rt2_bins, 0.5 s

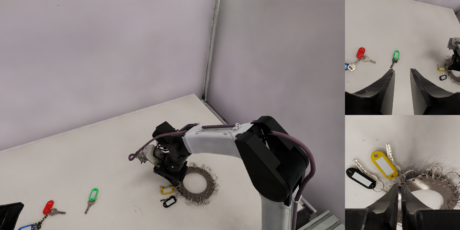R 339 -192 33, 21 19 -96, 72 -70 2, 6. L 307 207 267, 89 -38 -25, -25 -86 44, 21. Camera -33 0 714, 67 -33 -66, -44 -90 0

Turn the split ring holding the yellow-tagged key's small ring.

0 126 125 129 153 97 77 255 137 88 92 149 121 69 196
